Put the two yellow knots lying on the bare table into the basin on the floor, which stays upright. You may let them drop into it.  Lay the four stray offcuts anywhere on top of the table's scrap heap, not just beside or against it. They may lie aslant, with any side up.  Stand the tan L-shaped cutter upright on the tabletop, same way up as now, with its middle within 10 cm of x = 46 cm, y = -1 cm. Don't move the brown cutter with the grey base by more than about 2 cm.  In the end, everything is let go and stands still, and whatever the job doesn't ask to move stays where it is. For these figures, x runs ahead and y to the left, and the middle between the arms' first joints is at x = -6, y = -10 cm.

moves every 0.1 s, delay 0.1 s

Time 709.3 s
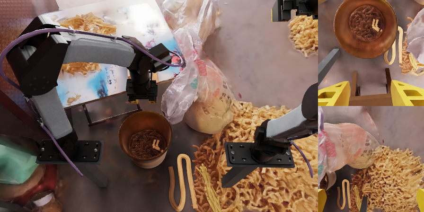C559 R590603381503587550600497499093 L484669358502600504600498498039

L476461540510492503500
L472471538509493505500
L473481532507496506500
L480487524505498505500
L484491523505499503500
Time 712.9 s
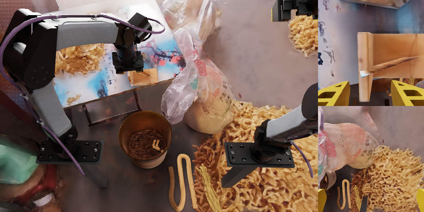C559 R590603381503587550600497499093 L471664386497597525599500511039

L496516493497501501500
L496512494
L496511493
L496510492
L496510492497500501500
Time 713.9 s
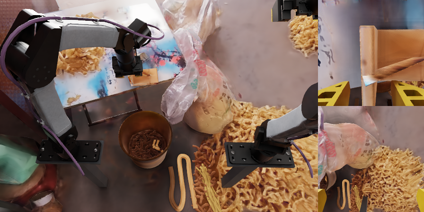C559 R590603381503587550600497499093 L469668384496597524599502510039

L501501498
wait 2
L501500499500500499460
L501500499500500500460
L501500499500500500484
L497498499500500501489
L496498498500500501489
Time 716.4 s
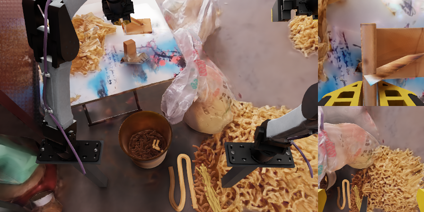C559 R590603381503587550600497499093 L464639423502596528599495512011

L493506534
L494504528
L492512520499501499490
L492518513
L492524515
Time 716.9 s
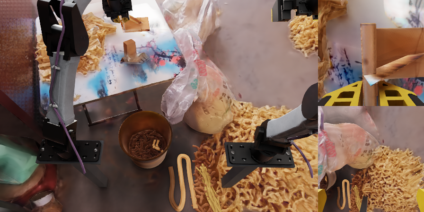C559 R590603381503587550600497499093 L461647434502597525599495512011

L493521515501502498490
L496526513501502498490
L499526511502502498490
L501524509502502498490
L502519510503501498490
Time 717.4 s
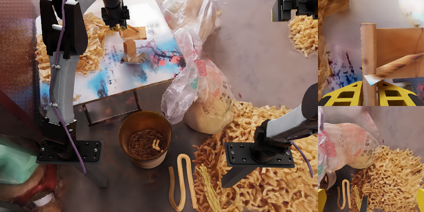C559 R590603381503587550600497499093 L457659434501598520599496511011

L502512512504501498490
L501510511504501498490
L500508510504501499490
L500508508503501499490
L501507508503501499490
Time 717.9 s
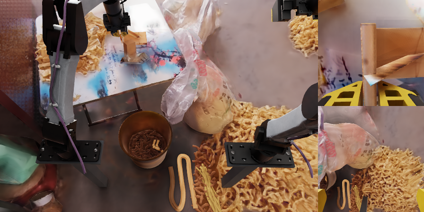C559 R590603381503587550600497499093 L457665435502598520599496511011

L501507508503500499490
L501507508503500499490
L501508507
L501505507503500499490
L501503506
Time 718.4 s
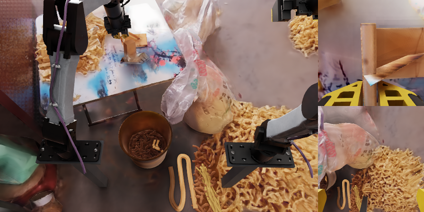C559 R590603381503587550600497499093 L458667436503598522599495510011

L500502504
L499501503
L499501502
L499500502
L499501502
L499500502
L499500502
L499500502
L499500502
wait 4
L500500500500500500530
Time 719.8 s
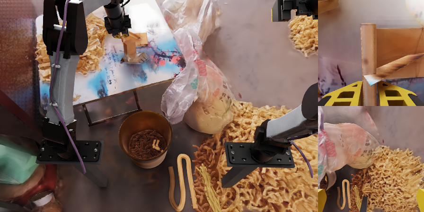C559 R590603381503587550600497499093 L458668437504597523599494510011

L500500500500500500530
L500500500500500500522
hold
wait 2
L500483500
L500467500
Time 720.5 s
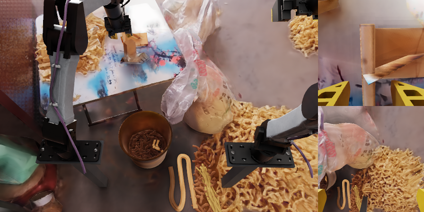C559 R590603381503587550600497499093 L458668437504597523599494510039

L498454493
L495450482
L493467476496500501500
L494471479497500501500
L496470486
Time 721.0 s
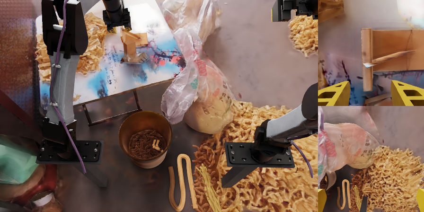C559 R590603381503587550600497499093 L458660436503597522599494510039

L497471489
L498471491
L498471492
L498474493
L499481496
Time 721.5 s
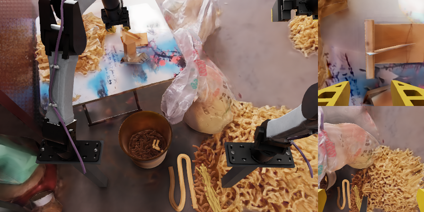C559 R590603381503587550600497499093 L457655434504597523599494510039

L499491498
L500500500
L500504501
L500504502
L501503502
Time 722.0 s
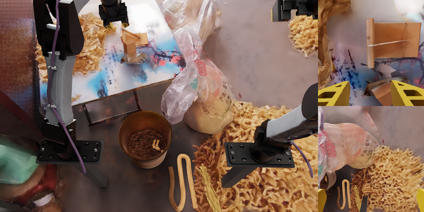C559 R590603381503587550600497499093 L457652433504597524599493510039

L501503502
L501503502
L501503502
L500503502
L500504501
L500504501
L500504500
L500504500
L500504500
L500504500
L500504500
L500504500
L500504500
L500503500
hold
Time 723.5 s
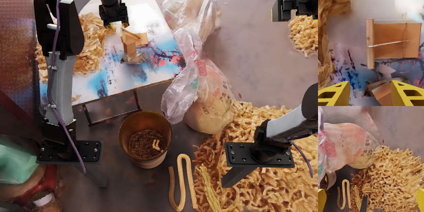C559 R590603381503587550600497499093 L457653433504597523599494510039

hold
hold
hold
hold
hold
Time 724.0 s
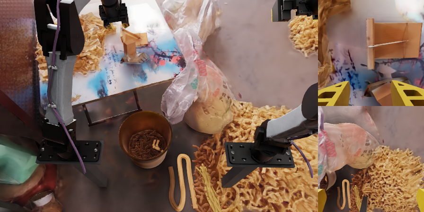C559 R590603381503587550600497499093 L457653433504597523599494510039

hold
hold
hold
hold
hold
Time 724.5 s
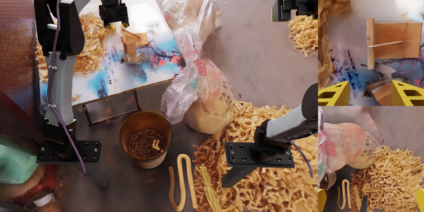C559 R590603381503587550600497499093 L457653433504597523599494510039

done
